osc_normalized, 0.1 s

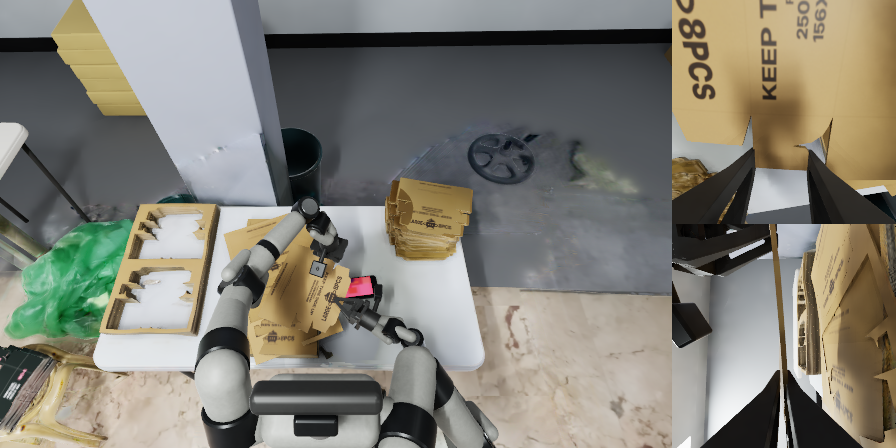R 344 -29 150, 54 84 -1, -1 0 -100, 4. L 482 -5 165, 0 0 -100, 35 94 0, 39. Camera -81 -35 1260, 53 1 -85, -1 -100 -1

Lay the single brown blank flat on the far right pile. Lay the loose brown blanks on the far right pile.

[-0.003, -0.001, -0.002, 0.000, 0.000, 0.000, 1.00, 0.000, 0.000, 0.000, 0.000, 0.000, 0.000, 0.41]
